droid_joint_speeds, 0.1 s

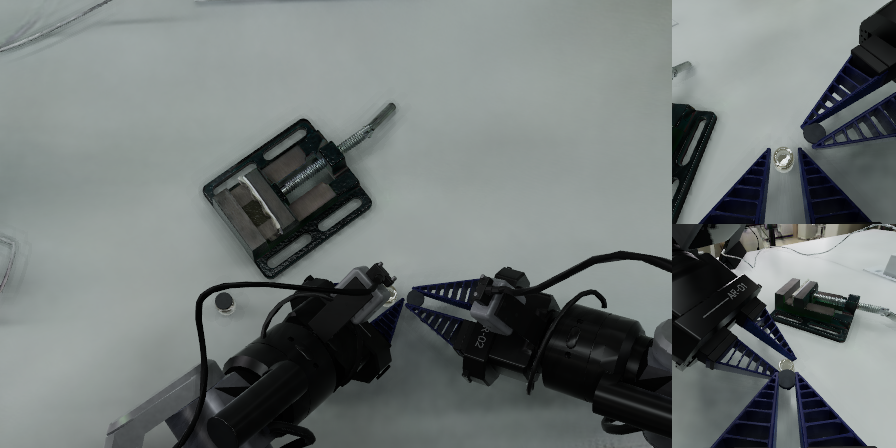R joints -30 -58 64 -92 10 -18 -37, 362 -76 54, 40 83 -38, 90 -44 -2, 18. L joints -21 30 -51 -100 14 30 76, 374 -47 31, 54 -64 -55, -77 -64 0, 29. Camera 189 20 1012, 26 -1 -96, -5 -100 0

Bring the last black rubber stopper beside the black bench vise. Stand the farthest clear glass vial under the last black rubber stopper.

[0.00, -0.01, 0.00, -0.02, 0.00, 0.01, 0.01, 0.90, 0.01, -0.03, -0.02, 0.13, -0.01, -0.11, 0.02, 0.72]
